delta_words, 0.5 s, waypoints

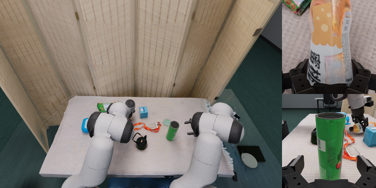R 371 978 556, -97 26 -2, -2 0 100, 85. L -113 1100 759, -15 93 34, 92 0 39, 65. Camera 1134, 1 73 68, 100 -2 0

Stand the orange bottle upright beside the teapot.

R right 0 open 1 L left 2 up 55 near 14 tipnear 7 cw 3 tipleft 1 close 41
